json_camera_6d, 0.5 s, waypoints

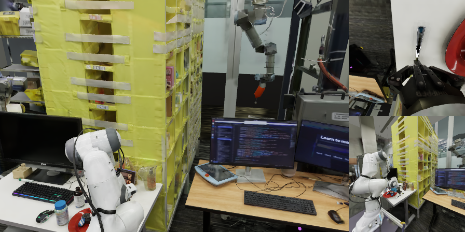R -263 585 1526, 15 83 53, -97 4 22, 8. Camera 1107, 0 -94 -34
{"arm": {"position": [-0.263, 0.585, 1.526], "rotation": [-0.162, 0.554, -0.816, -0.975, 0.039, 0.219], "gripper": 0.008}}

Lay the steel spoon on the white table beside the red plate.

{"arm": {"position": [-0.263, 0.587, 1.525], "rotation": [-0.166, 0.547, -0.821, -0.975, 0.036, 0.221], "gripper": 0.000}}
